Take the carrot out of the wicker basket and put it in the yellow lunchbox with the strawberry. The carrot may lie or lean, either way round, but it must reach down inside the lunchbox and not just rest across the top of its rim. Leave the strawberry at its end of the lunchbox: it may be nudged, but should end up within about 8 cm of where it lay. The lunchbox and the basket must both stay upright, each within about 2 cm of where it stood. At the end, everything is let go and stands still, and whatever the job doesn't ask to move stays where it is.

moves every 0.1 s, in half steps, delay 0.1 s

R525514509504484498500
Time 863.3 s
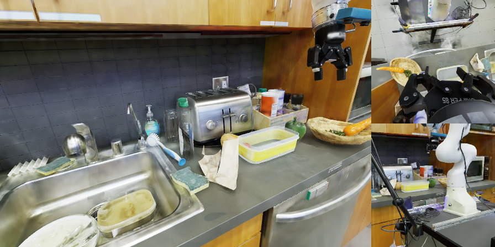C520 R612524392499595469403491478087e629432298

R552526521508470495500
R552526521508470495500
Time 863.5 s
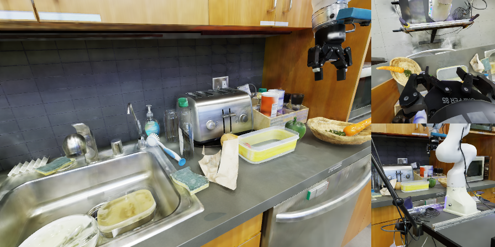C520 R613525393500595470404492475087e629432298

R567534525510466495491
R575536528512460495491
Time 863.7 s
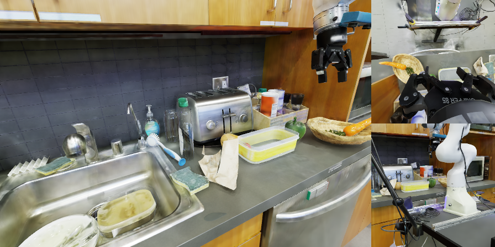C520 R617527394503596471406493467085e629432298

R565530525512466495494
R571532525512462495496
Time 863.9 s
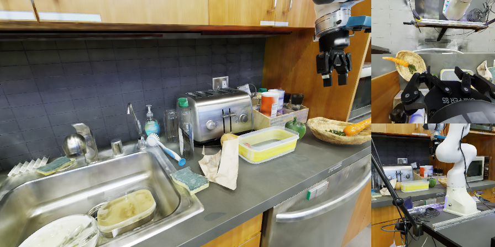C520 R622530396506596474409495459077e629432299

R575534528513458493500
R563528524509464493500
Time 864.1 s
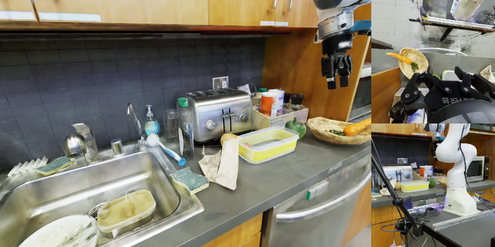C520 R626532398510597477413497451075e629432299

R569530523511462493500
R575532526511458493500
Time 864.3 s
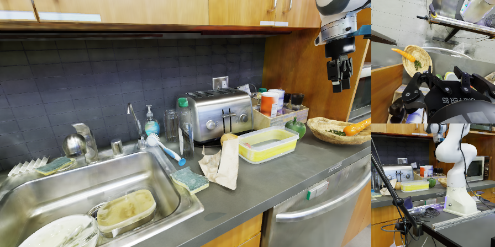C520 R631534400513597481418500443073e630432299

R563526524512466495500
R569530523512462495491
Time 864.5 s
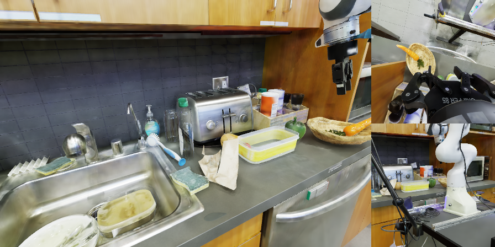C520 R635537402516597485424502435073e630432299

R575532526514456495491
R560526520510464495494
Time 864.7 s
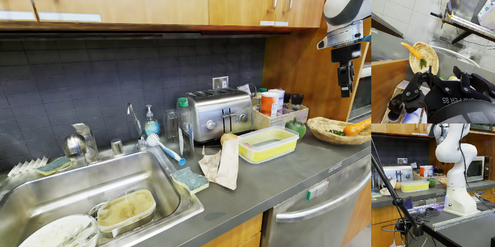C520 R640539404518598489430505429067e630432299

R560526518512462495496
R559528522511456493500
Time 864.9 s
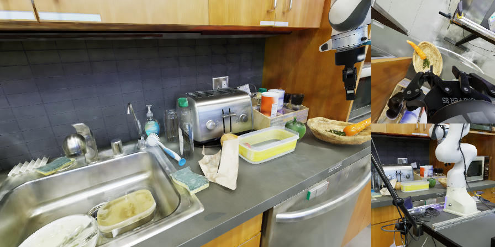C520 R644541405520598493437507423064e631432299

R561530524515448492491
R560532520515446492500
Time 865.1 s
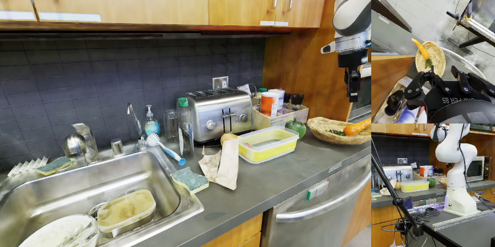C520 R648543407522597498446510417059e632432299

R563542522513450493494
R565548521513456493500
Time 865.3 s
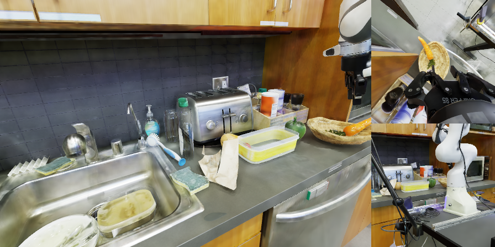C520 R652546409524597504457514411054e632432299

R556544520510464495500
R548546519508470495500
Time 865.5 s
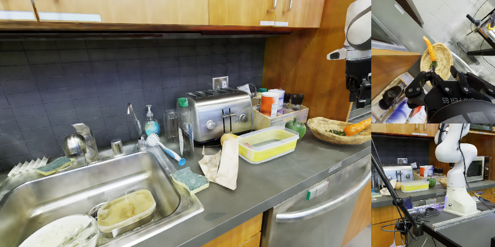C520 R657550410524597509467517407053e633432299

R538544518508476495500
R532542519506480495500
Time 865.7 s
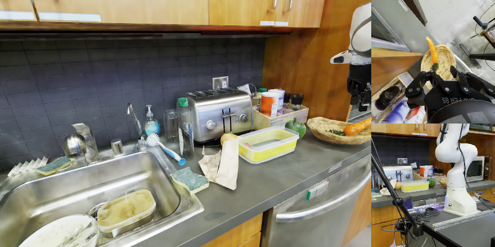C520 R660553411524596512473519406053e633433301

R528536515506482495500
R526530513506486495500
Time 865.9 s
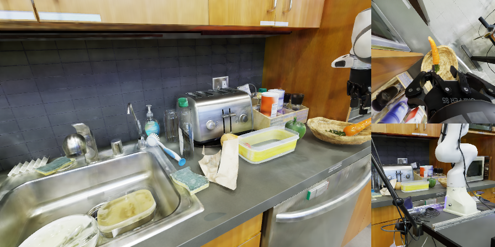C520 R661556412524596515477520405053e633433303

R523522512504488498500
R521518510504490498500
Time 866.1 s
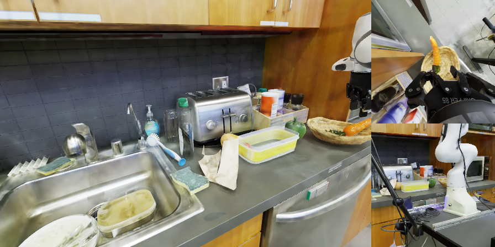C520 R662559413524596516480521404053e633433305

R519516510504490498500
R517516510504490498500
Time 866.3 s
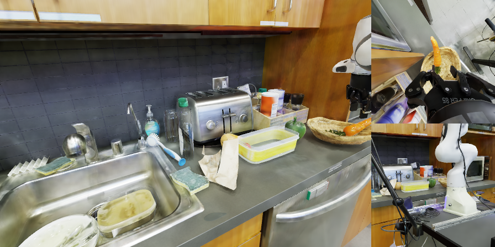C520 R663560414524596517482521404053e632434307

R517516508504490498500
R517512506504492498500
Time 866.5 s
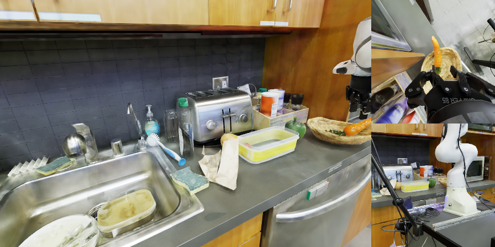C520 R664561414524595518484522404053e632434308

R515508505504494498500
R512502503
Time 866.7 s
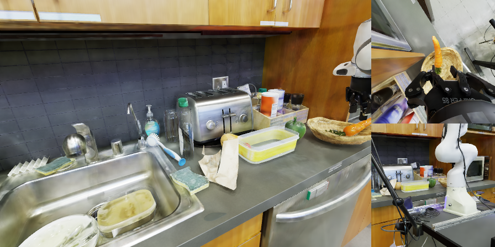C520 R664563415524595518485522404053e632434309

R510500503
R510498503
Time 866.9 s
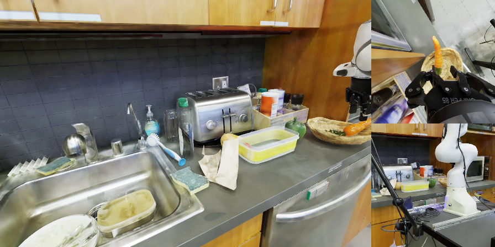C520 R664563415524595518486522404053e632434309

R510498503
R508498501
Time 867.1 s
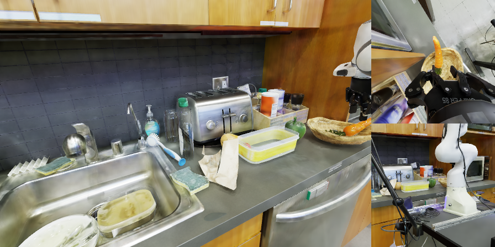C520 R665563415524595519486523404053e632434309

R506500499
hold
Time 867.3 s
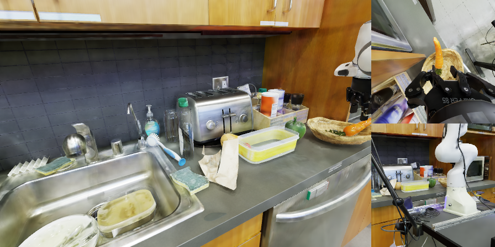C520 R665563415525595520487523404053e632434309

hold
hold
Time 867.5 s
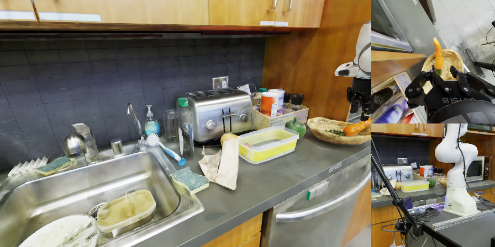C520 R666563415525595520487524404053e633434309

hold
R507524507
R511546511500500502500
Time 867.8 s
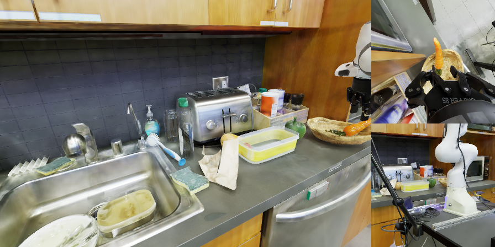C520 R666563415525595520487524404053e632434310

R516560514
R516564514
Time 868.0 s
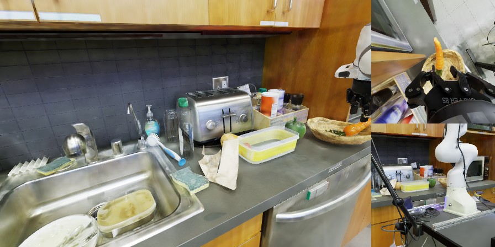C520 R667565416525595521488524404053e632435312

R512558515
R510546517
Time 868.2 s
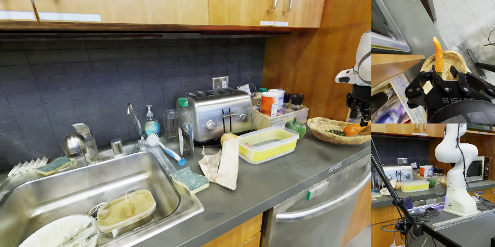C520 R668570416524595521488524404053e632436316

R510536519
R510526521
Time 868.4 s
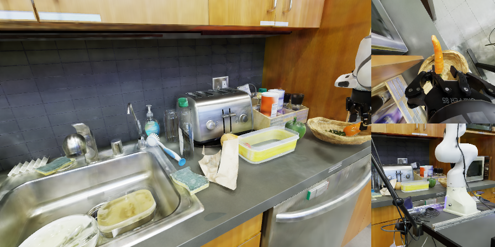C520 R668574416524595520488524404053e631437319

R508522519
R506516517
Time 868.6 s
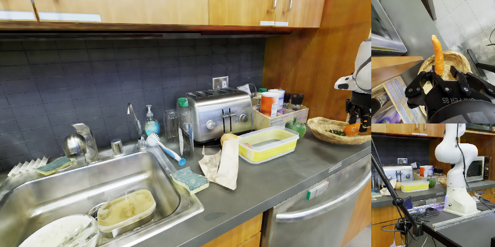C520 R669576416524595520488524404053e631438321

R504516518
R504516518
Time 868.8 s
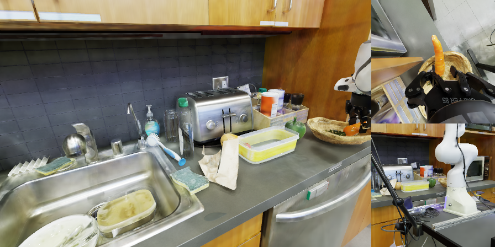C520 R669577417524595520488524404053e631439323

R502516518
R502512516
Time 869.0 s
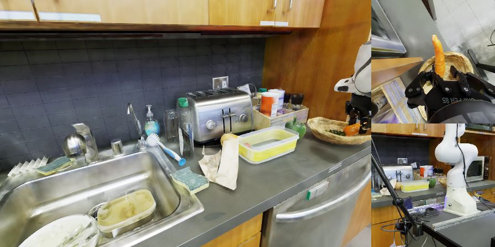C520 R670578417524595520488524404053e631439324

R499508514
R497506514
